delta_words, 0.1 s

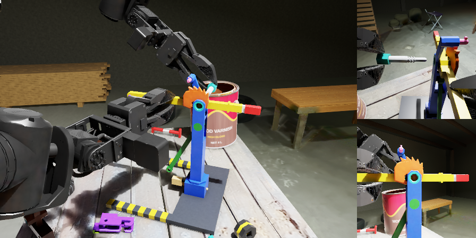R -16 211 565, 56 0 83, -1 100 1, 16. L 85 206 668, 71 63 -32, -59 78 20, 21. Camera 467, 0 41 91, 100 0 0

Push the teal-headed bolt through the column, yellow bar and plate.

R right 2 near 1 tipaway 0 close 16 L close 21
